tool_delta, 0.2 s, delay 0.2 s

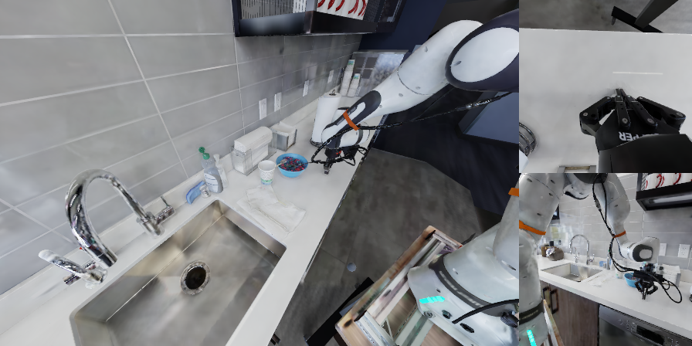R 361 580 674, 1 100 -3, -61 -1 -79, 5. Camera 596, -2 65 76, 100 3 0

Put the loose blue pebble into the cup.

R507539438501498501495
